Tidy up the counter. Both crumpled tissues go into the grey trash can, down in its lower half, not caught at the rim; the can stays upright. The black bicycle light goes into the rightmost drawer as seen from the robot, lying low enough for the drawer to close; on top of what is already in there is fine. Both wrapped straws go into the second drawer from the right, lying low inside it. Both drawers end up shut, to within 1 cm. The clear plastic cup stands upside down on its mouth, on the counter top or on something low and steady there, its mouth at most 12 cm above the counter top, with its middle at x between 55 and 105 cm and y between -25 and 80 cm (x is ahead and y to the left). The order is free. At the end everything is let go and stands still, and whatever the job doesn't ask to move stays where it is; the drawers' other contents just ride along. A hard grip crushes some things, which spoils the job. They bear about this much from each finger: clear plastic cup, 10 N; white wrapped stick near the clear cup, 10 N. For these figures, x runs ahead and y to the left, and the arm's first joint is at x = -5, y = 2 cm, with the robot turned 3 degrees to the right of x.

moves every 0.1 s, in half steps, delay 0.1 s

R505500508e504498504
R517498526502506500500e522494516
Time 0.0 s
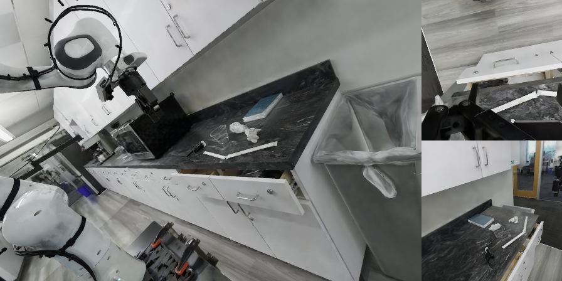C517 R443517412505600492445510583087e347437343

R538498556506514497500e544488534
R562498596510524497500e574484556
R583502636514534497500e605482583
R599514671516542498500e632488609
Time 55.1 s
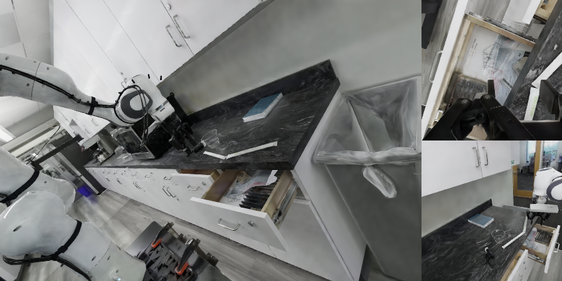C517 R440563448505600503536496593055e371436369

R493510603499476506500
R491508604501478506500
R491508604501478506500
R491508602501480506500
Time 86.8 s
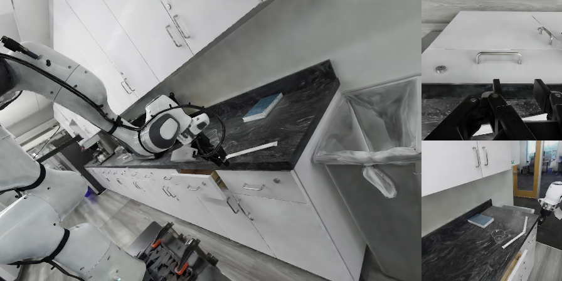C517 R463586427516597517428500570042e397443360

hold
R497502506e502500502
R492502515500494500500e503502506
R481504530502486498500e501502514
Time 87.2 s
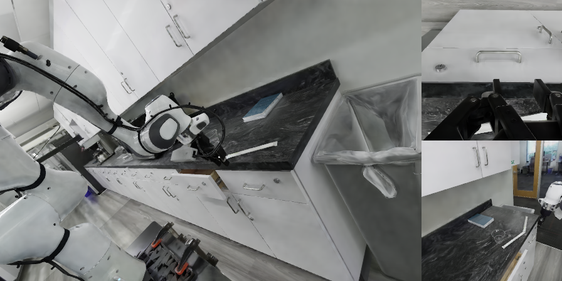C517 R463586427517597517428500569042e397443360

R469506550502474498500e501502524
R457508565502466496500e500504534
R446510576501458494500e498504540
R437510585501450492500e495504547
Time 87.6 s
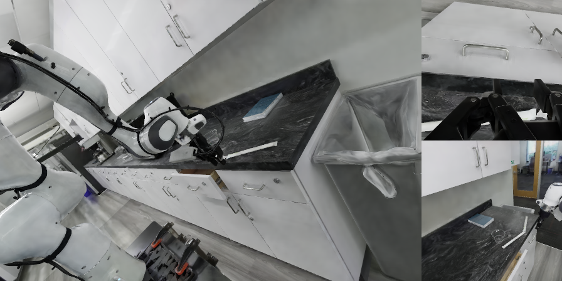C517 R459586434516597521420501560042e396443363

R429512590501444490500e494504553
R421512593501440488500e488506558
R414512596501436486500e484506560
R407512594498432484500e478506563
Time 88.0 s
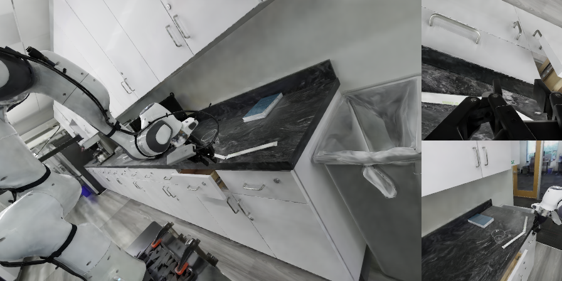C517 R447587448515595526406505534042e394443370

R403512591498430482500e474506563
R401512587500430480500e469506564
R400510579500430478500e464506562
R401510573499430476500e460506559
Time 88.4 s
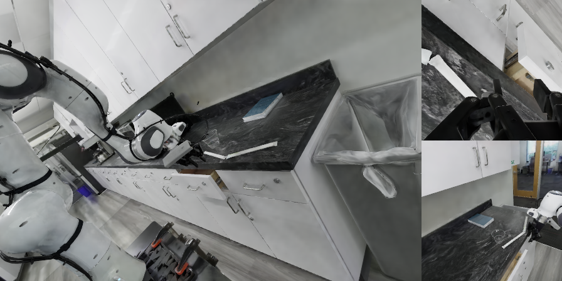C517 R432587463514594532401514500042e390443379

R402510567499432474500e458508555
R408508558499436474500e457508551
R413508551499440474500e456508545
R420508545497444476500e458508541
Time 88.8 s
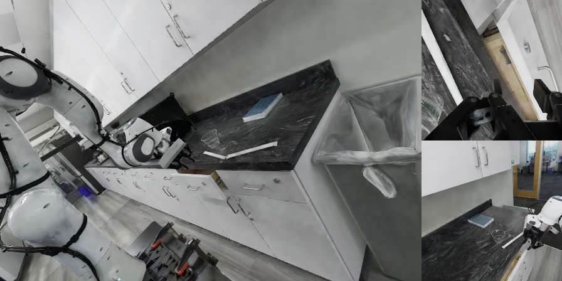C517 R417586473514591538410528467042e382443386

R428508538497450476500e462508536
R439508531498456478500e465508532
R448508524498462482500e471508527
R460510518499470486500e478508522
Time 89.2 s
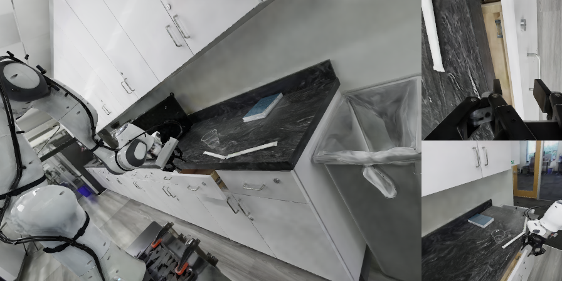C517 R406584480514589543425538446042e376444390

R477512510499480490500e488508519
R488514503497488494500e494508517
R494516501496492496500
R498518500496494498500
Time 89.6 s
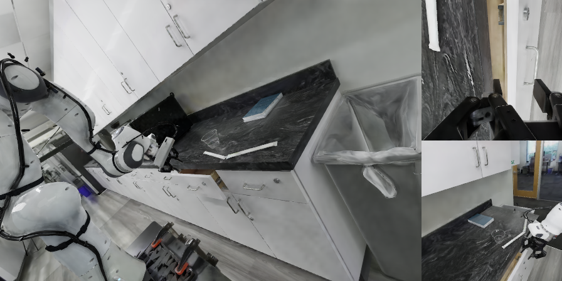C517 R402584481515588545431542440042e373444391

R498518500496494498500
R496518500496494498500
R498516500
R496514502
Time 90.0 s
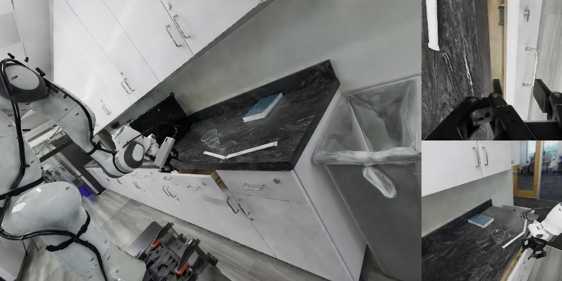C517 R402584481515589544433542438042e373444391

R498510504
R501504506
R501500508
R501498506
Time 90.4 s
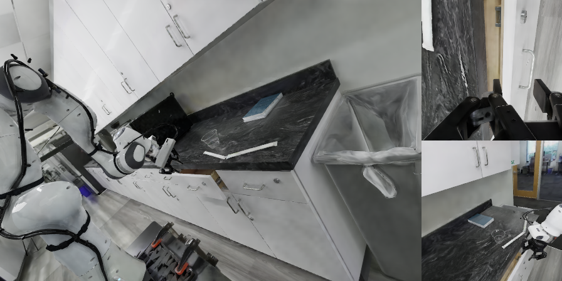C517 R402586481514589543434541437042e373444392

R500498504
hold
hold
hold
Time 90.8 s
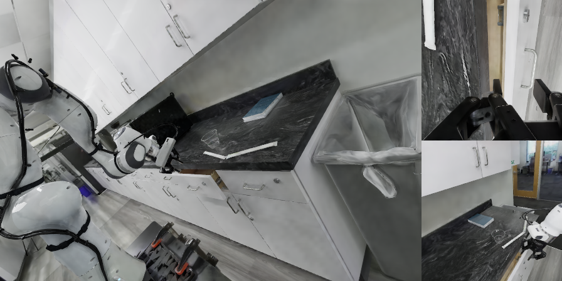C517 R402586482514589544434542437042e373445393

R501516506
R503532514
R506546521
R509556529
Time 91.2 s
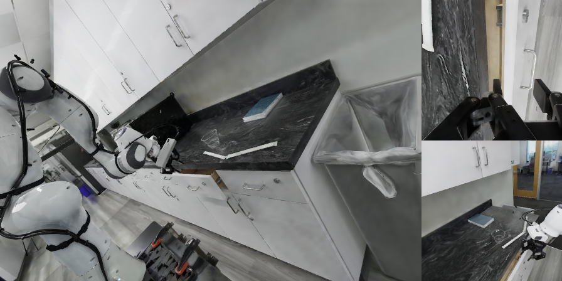C517 R402588482514589543434541437042e374446394

R510560533
R512560535
R512560535
R512558537
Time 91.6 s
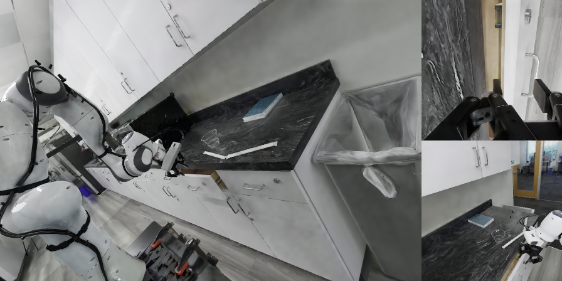C517 R403596485514590542434540437042e376451402

R512556537
R512554535
R509540527
R506524519
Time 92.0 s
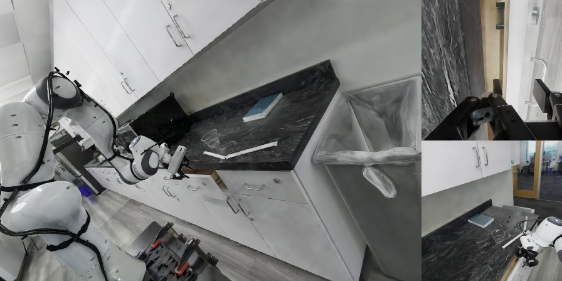C517 R404604489514590542434540437042e378457410

R505510514
R503510510
R503518506502502500500
R502518502
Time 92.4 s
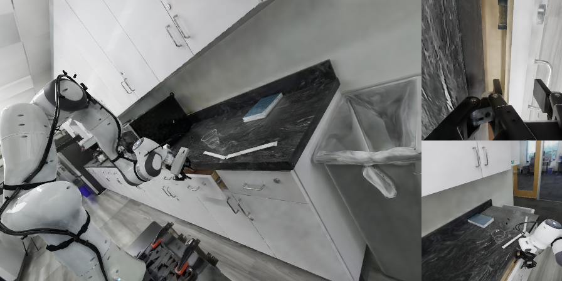C517 R405607491514590542434540437042e379461413

R500522502
R500522502500500502500
R500522502
R502516504
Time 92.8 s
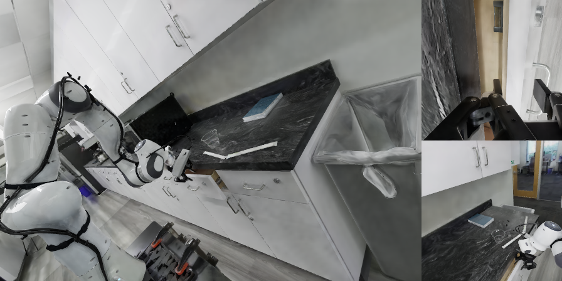C517 R405610491514590541433539437042e380463414

R502516504
R502516504500502500500
R502518502
R502518502
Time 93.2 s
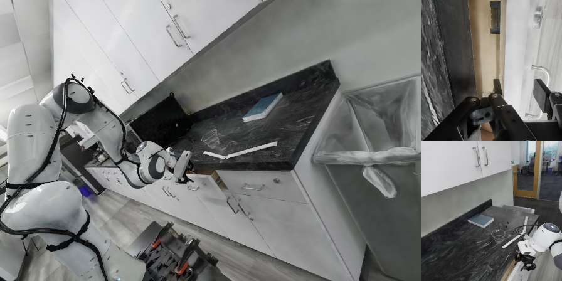C517 R405612491514590541433539436042e380464416

R502512502
R502506502
hold
hold
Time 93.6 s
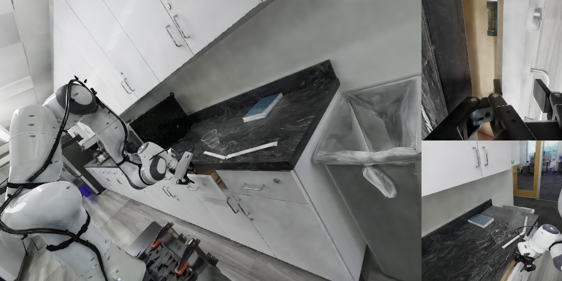C517 R405614491514591540433538436042e381466417

R493498491500500500500
R484498482
R471498469494500503500
R461498458492502503500
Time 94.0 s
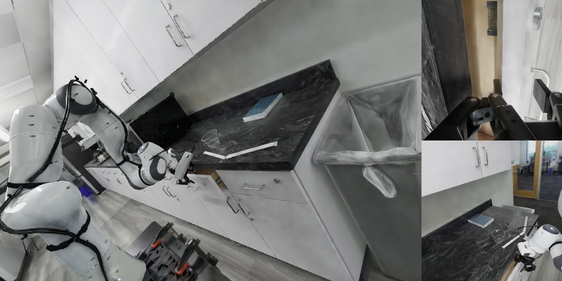C517 R404614491514590540433539436042e380466417

R448496443485502506500
R434498429479502506500
R423498416473500509500
R416496408471500509500
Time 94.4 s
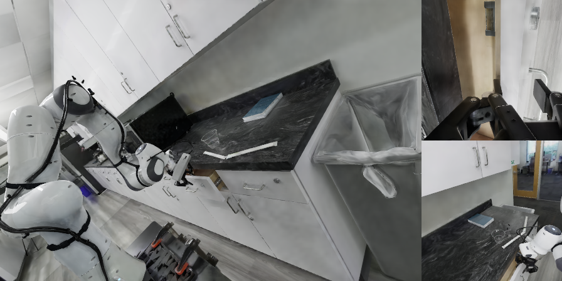C517 R402614488514592538433536436042e378464416

R411496405469500511500
R411496405469500511500
R413494405469500511500
R416492406469500509500
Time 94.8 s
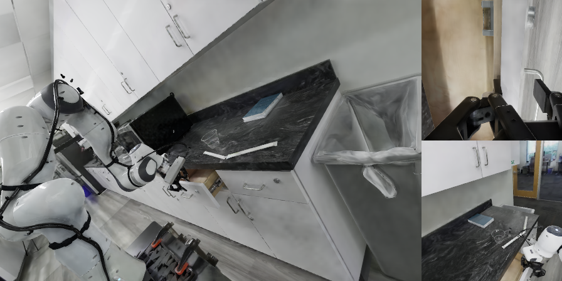C517 R393614480511596527431527432042e372460413

R422490410469500509500
R429490415473500509500
R435490422475500509500
R451490437481500506500
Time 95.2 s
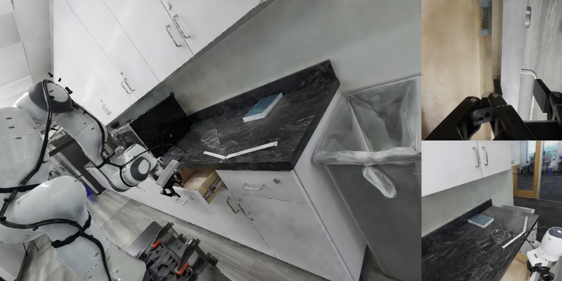C517 R385614472508598516431517430042e366456410

R458492444485500506500
R462492450486500505500
R465490451486500505500
R465490451485502506500
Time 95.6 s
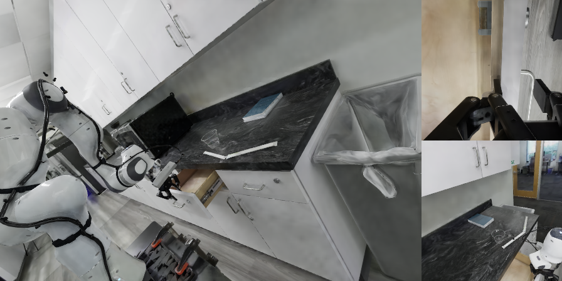C517 R381614468507599512431513429042e364454408

R462490450485502506500
R462490450486502505500
R462490450486500505500
R467490455488500505500
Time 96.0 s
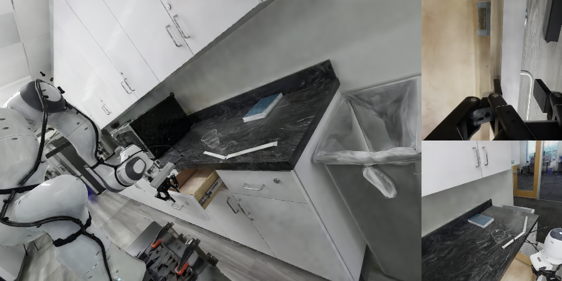C517 R379614466506599508431510429042e363453407

R471490459490500505500
R476490464490500505500
R478492466492502505500
R478492466492502505500
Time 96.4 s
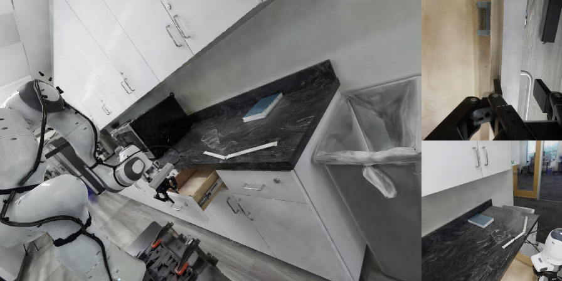C517 R378614465506600507431509428042e363453407

R478492466492502505500
R481492468492500505500
R485492473
R494492483
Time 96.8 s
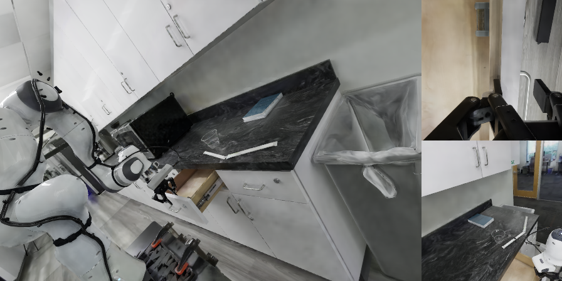C517 R376613462504600504430506429042e362452406

R501494494
R504496504
R505498510
R507500511
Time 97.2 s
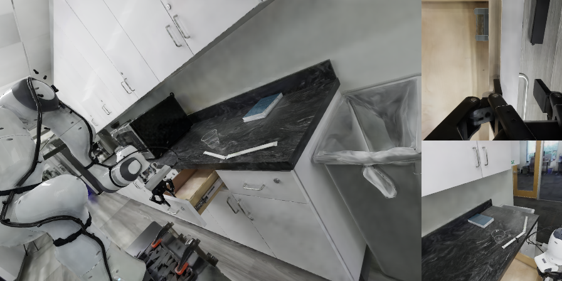C517 R375612459503600503430504429042e362450404

R507502511
R507502511
R507502511
R505502512
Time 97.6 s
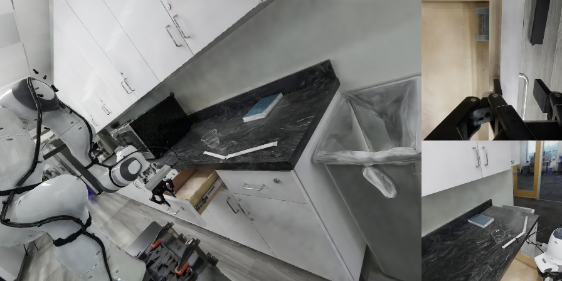C517 R375612459503600503430504428042e362450404

R505502512
R505502510
R505504506
R502504502
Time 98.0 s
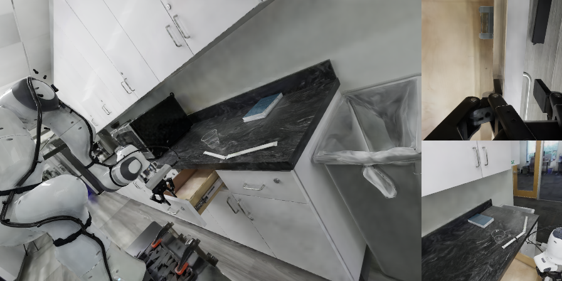C517 R375612460503600503430504428042e363450404

R500506500
R500506500
R500506500
R500504502
R498504502
hold
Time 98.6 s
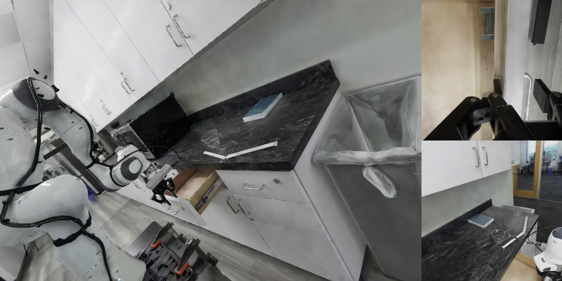C517 R376612460503600503430504428042e363451404

hold
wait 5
R507470505
R513438511
R532398515
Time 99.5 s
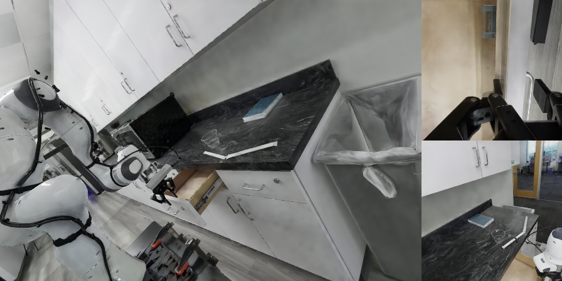C517 R376612461503600504430505428042e363450403

R545364511498502500500
R563348505496504500500
R574344500496508502500
R582348495496510502500
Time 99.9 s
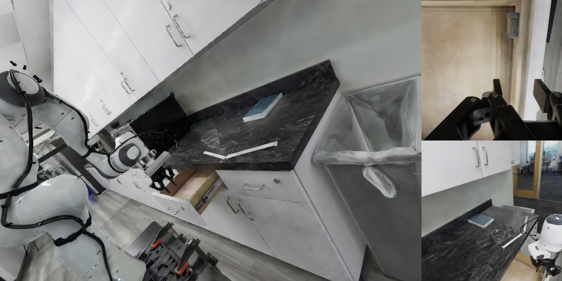C517 R384597466504600505430506429042e364444393

R586354493496510502500
R590368493496508502500
R592380492494508501500
R592408492494508501500
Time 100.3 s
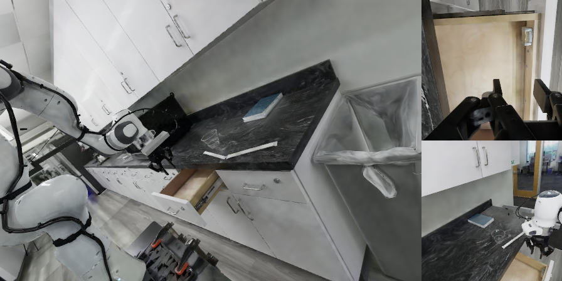C517 R397577468503600505426505433042e368438379

R592430494494508501500
R565458491494504501500
R564476493492504501500
R564488495492504501500
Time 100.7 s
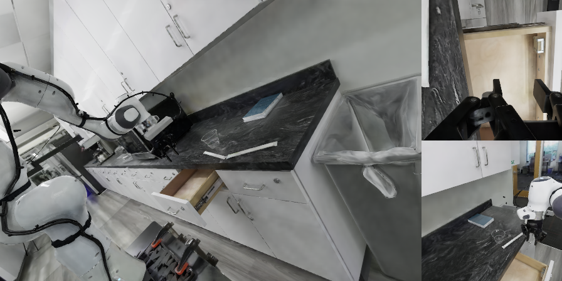C517 R409567469502600505423505437042e370437374

R574494498492506501500
R581500502492508503500
R583502503492508503500
R583502507492508505500
